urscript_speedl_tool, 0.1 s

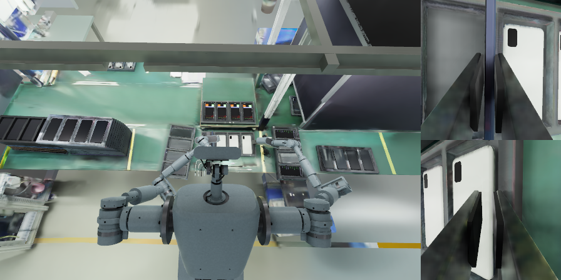R 351 1317 584, -55 76 36, 81 59 -1, 9. L 24 1283 587, 25 89 39, 97 -26 -1, 9. Camera 1359, 1 91 42, 100 -1 0

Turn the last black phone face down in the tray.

speedl(in_tool([0.000, 0.000, 0.000, 0.00, 0.00, 0.00]), a=5) # right
rq_move(227) # right
speedl(in_tool([0.010, 0.005, -0.020, 0.00, 0.00, 0.00]), a=5) # left
rq_move(185) # left
